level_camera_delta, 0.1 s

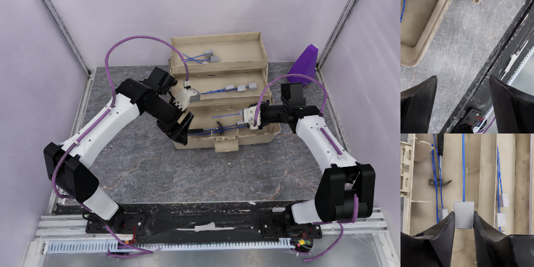R 142 743 510, -82 48 31, -8 -64 76, 24. L -82 723 415, 55 83 4, 54 -33 -77, 65. Camera 943, -2 86 50, 100 2 0

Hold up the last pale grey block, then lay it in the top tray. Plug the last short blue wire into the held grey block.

R508476543503512504476 L473511494503499512501
